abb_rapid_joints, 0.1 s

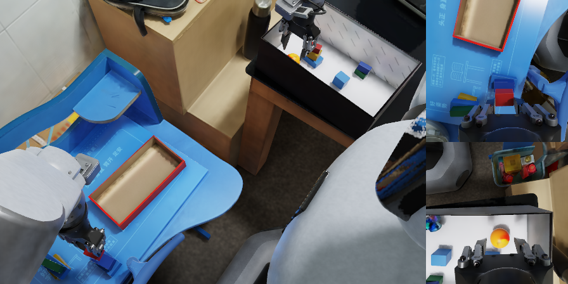R joints -84 -19 27 109 23 -22 -59, 326 -444 71, 0 -1 -100, 99 -12 0, 51. L joints -68 -81 138 -103 -91 29 28, 404 222 69, -10 17 -98, -97 -23 6, 32. Camera 126 184 912, 24 -33 -91, -81 -58 0
T_ROB_R: MoveAbsJ [-84.5,-19.2,26.7,108.5,23.2,-22.2,-59.1], vmax, fine, tool0;
T_ROB_R: g_MoveTo 50.6;
T_ROB_L: MoveAbsJ [-68.3,-81.4,138.4,-102.8,-91.0,29.1,28.4], vmax, fine, tool0;
T_ROB_L: g_MoveTo 32.1;

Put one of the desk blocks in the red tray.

T_ROB_R: MoveAbsJ [-78.0,-21.1,21.1,110.0,21.3,-19.9,-60.3], vmax, fine, tool0;
T_ROB_R: g_MoveTo 42.6;
T_ROB_L: MoveAbsJ [-71.3,-82.8,138.0,-103.8,-83.9,24.7,32.3], vmax, fine, tool0;
T_ROB_L: g_MoveTo 24.9;
